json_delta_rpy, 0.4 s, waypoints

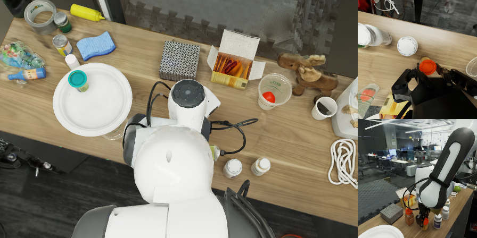R 527 115 47, 0 0 -100, -17 98 0, 50. Camera 259 62 1082, 28 8 -96, 26 -97 0

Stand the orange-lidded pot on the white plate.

{"arm": {"position": {"x": -1.5, "y": 15.8, "z": 62.9}, "rotation": {"roll": -0.1, "pitch": 0.1, "yaw": 0.0}, "grip": 0.13}}
